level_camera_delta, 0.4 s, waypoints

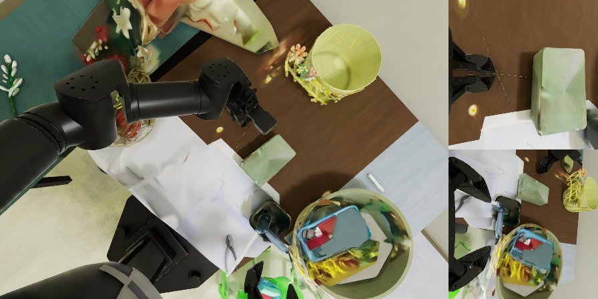R 140 642 -286, 34 82 46, 78 3 -63, 92. L 76 821 153, 17 96 -20, -77 0 -64, 1. Camera 840, 0 100 7, 100 0 0

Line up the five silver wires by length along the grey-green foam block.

L507501493500499500499
